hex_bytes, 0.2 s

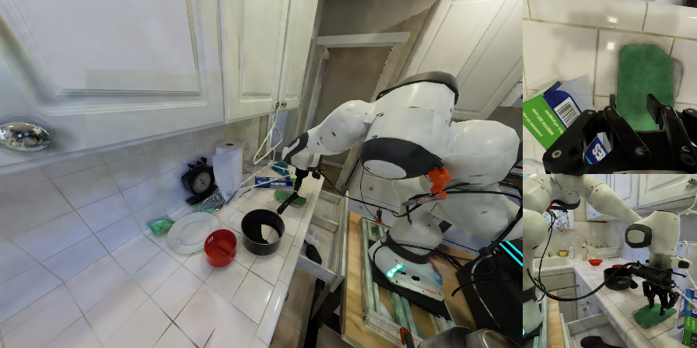R 254 532 714, -1 100 1, -38 0 -93, 46. Camera 584, 4 51 86, 100 -7 0

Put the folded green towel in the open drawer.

7FD7FE7F98008008007A6
